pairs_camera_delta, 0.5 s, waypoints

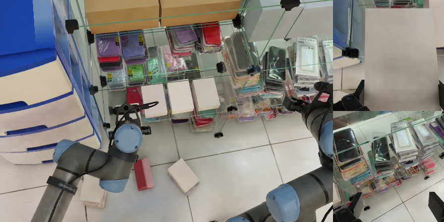R 410 -24 963, 17 -30 94, 95 29 -8, 88. L -131 73 1192, -9 -1 100, 99 -13 9, 85. Camera 1527, 4 -39 -92

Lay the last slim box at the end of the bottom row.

R: position x=+0 y=+0 z=+0 rotation rx=+0.0 ry=+0.0 rz=+0.1 | L: position x=-10 y=-40 z=+45 rotation rx=-0.2 ry=-0.1 rz=+0.0 grip=-16
